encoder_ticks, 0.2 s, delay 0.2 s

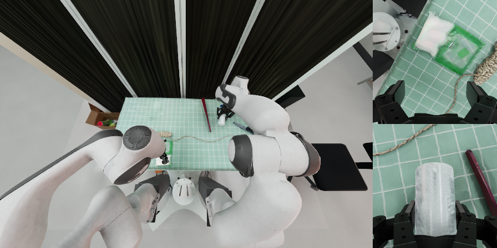R joints 5 38 -10 -94 10 107 134, 576 -275 75, -40 9 -91, 15 99 3, 43. L joints -46 -48 21 -162 17 115 152, 271 124 260, -1 0 -100, 83 55 -1, 75. Camera 216 -4 860, 35 1 -94, 6 -100 1
2101,2478,1930,974,2158,3270,3570,43,1520,1500,2285,205,2236,3352,3782,75

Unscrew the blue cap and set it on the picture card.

2103,2468,1924,981,2144,3239,3577,3,1520,1500,2285,205,2236,3352,3782,75
